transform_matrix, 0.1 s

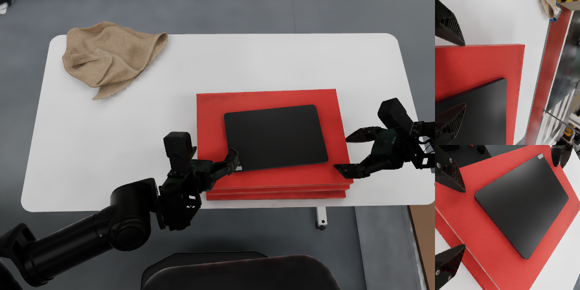R 381 -317 111, 18 55 -82, 82 -54 -18, 89. L 409 -1 115, 70 -35 -62, -16 -93 34, 96. Camera 147 15 884, 33 -3 -95, -3 -100 2
right matrix: 0.542 0.821 0.180 0.381 0.637 -0.541 0.549 -0.317 0.548 -0.183 -0.816 0.111; gripper: 0.089
left matrix: 0.692 -0.160 0.704 0.409 0.137 -0.928 -0.346 -0.001 0.709 0.336 -0.621 0.115; gripper: 0.096

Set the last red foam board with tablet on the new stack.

right matrix: 0.524 0.835 0.168 0.378 0.626 -0.511 0.590 -0.313 0.578 -0.204 -0.790 0.106; gripper: 0.085
left matrix: 0.692 -0.201 0.693 0.405 0.135 -0.907 -0.398 -0.038 0.709 0.369 -0.601 0.115; gripper: 0.095
